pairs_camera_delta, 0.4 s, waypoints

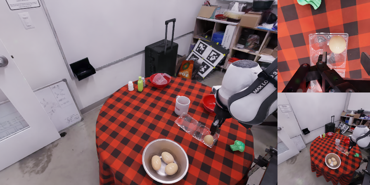R 356 172 697, 4 77 63, -71 47 -53, 62. Camera 719, -4 -78 -63

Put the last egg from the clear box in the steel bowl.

position x=-1 y=+58 z=+54 rotation rx=+0.0 ry=-0.4 rz=-0.1 grip=-1
